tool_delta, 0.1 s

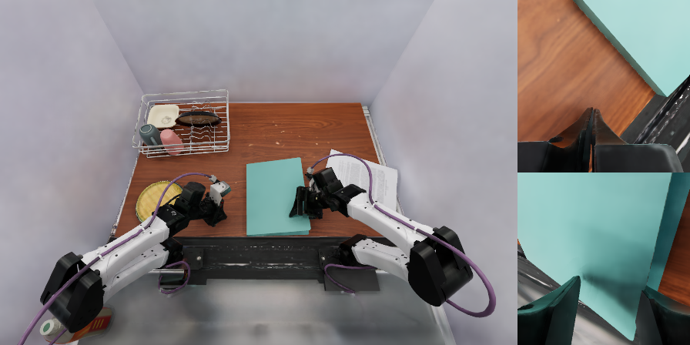R 148 793 259, -49 85 18, 87 49 2, 50. L -127 807 260, 63 70 33, 68 -29 -67, 0. Camera 854, 0 88 48, 100 0 0

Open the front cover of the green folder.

R509448465507500505514 L565477472487513479500
